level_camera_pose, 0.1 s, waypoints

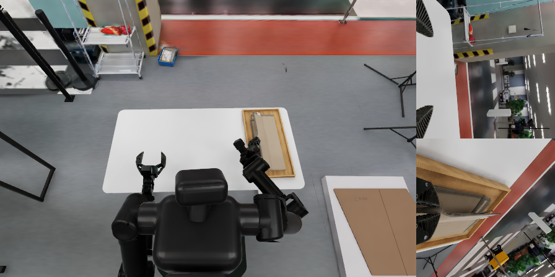R 305 1204 683, 33 38 86, 71 -71 4, 9. L -300 1118 563, -5 11 99, 100 9 4, 93. Camera 1280, 1 87 49, 100 -1 0
R576801421533538586571429504009 L425779391495511599600509504093

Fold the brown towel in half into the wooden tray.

R576801421533538586571430504035
